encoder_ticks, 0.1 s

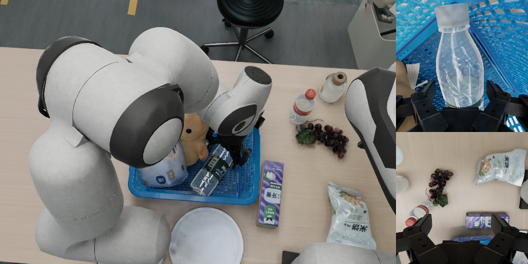R joints -1 -41 -1 -154 0 112 44, 326 -256 313, 0 1 -100, -100 0 0, 85. L joints 4 14 -36 -147 8 137 -53, 291 45 45, -33 15 -93, -52 -85 4, 74. Camera -51 58 1055, 38 6 -92, 17 -99 0
2040,1578,2042,298,2050,3325,2548,85,2093,2209,1644,381,2141,3603,1448,74

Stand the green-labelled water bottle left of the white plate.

2040,1578,2042,298,2050,3325,2548,85,2088,2222,1652,377,2155,3617,1438,74
